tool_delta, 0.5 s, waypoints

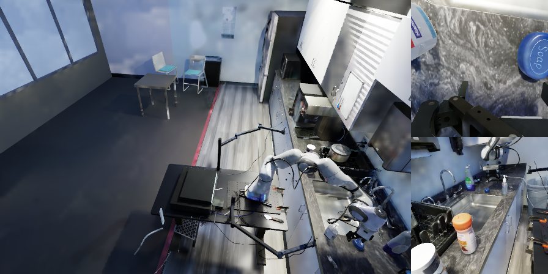R 1016 1415 684, 1 100 1, 100 -1 -7, 87. Camera 1500, 0 61 79, 100 0 0

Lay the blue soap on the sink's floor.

R520557510502499511500
